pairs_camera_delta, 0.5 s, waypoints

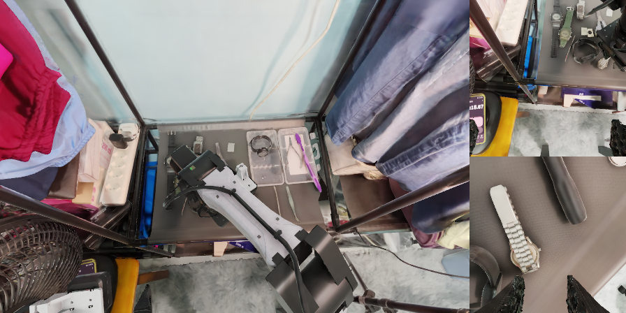R -26 138 702, 15 42 90, 63 66 -41, 32. L -177 209 404, -8 -32 94, 99 -10 5, 94. Camera 754, 0 -41 -91

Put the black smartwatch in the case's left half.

R: position x=-36 y=-18 z=-18 rotation rx=+6.5 ry=-2.9 rz=+11.1 grip=+1 | L: position x=+0 y=+0 z=-1 rotation rx=+0.1 ry=+0.0 rz=+0.0
